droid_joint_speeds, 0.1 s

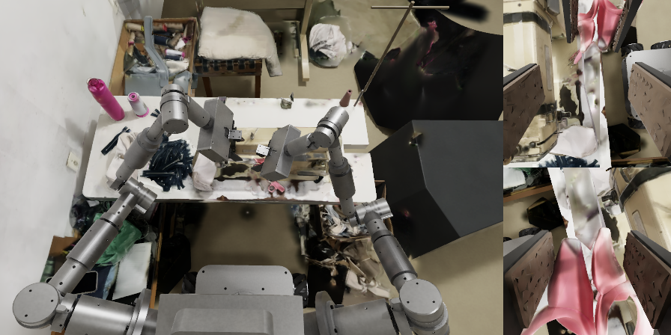R joints 152 -96 -84 -96 48 119 -20, 433 -59 307, 15 50 -85, 96 -29 0, 44. L joints 10 103 -81 -83 -58 115 17, 447 5 371, -2 -44 -90, -100 7 -2, 56. Camera 49 -46 1207, 37 1 -93, 1 -100 -1

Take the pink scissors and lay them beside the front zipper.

[-0.03, 0.00, 0.01, -0.03, 0.01, 0.02, 0.02, 1.00, 0.05, -0.01, 0.00, -0.05, 0.01, 0.00, -0.01, 0.29]
